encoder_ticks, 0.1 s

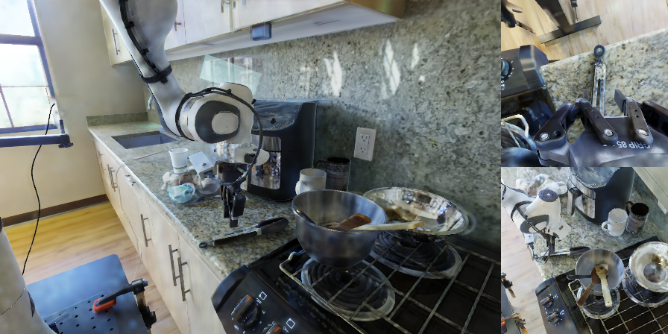R joints 7 10 2 -141 1 147 24, 454 80 70, -8 2 -100, 29 96 -1, 50. Camera 134 -414 420, 59 74 -33, 78 -62 -1
2127,2159,2069,444,2055,3718,2321,50

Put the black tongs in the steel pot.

2130,2162,2074,429,2070,3734,2331,50
